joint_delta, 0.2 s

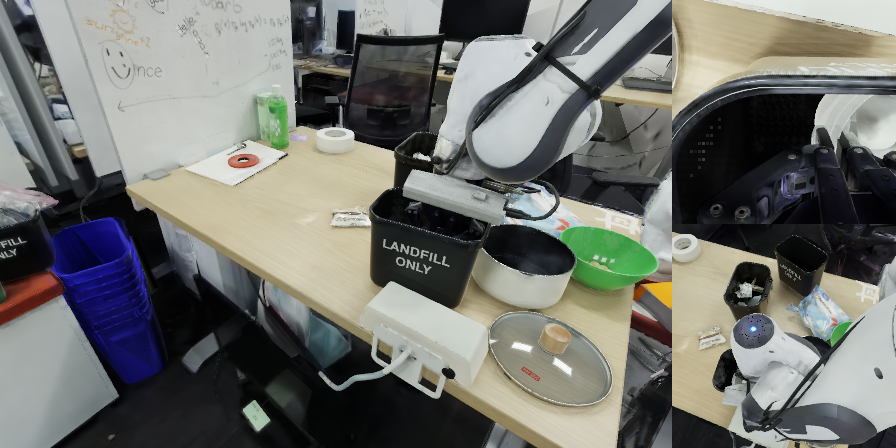R joints -2 20 7 -132 0 156 69, 544 46 82, 7 4 -100, 91 40 8, 7. Camera 262 501 468, 65 -53 -54, -63 -78 1

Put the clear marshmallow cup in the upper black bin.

R512522490514486507515501
